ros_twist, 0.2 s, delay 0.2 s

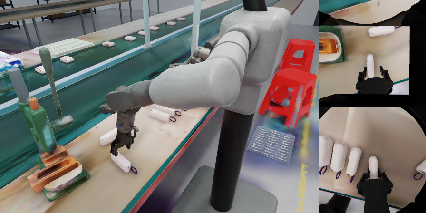R 330 -131 28, 27 11 -96, 37 -93 0, 28. L 292 446 64, 28 -7 -96, -21 -98 1, 51. Camera -182 887 640, 48 -71 -52, -83 -55 -2

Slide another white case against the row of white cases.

right_twist: {linear: {x: 0.009, y: 0.019, z: 0.000}, angular: {x: -0.01, y: 0.00, z: -0.34}}
right_gripper: {position: 0.022}
left_twist: {linear: {x: -0.004, y: 0.011, z: 0.000}, angular: {x: 0.00, y: 0.01, z: -0.01}}
left_gripper: {position: 0.052}
